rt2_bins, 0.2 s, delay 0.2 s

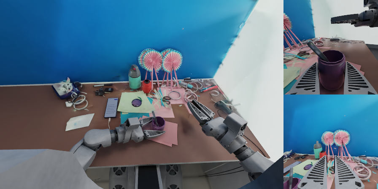R 235 -223 180, 91 41 -6, 41 -91 -13, 23. L 188 -68 48, 36 -89 -29, -93 -37 1, 83. Base. Head 0 47. Camera -113 26 627, 68 0 -74, 0 -100 0

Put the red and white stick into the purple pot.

0 147 94 116 120 154 110 204 128 128 128 128 128 128 165 128 128 128 128 128
